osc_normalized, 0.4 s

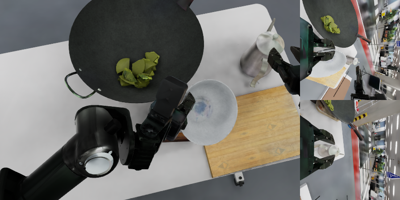R 559 -493 230, 86 -12 -50, -15 -99 0, 47. L 479 -191 247, 56 -55 -62, -68 -73 5, 7. Camera 221 -42 998, 33 -7 -94, -21 -98 0

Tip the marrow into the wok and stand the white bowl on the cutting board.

[0.000, 0.000, 0.000, 0.000, 0.000, 0.000, -0.01, -0.163, -0.182, -0.271, -0.132, 0.216, 0.098, 1.00]
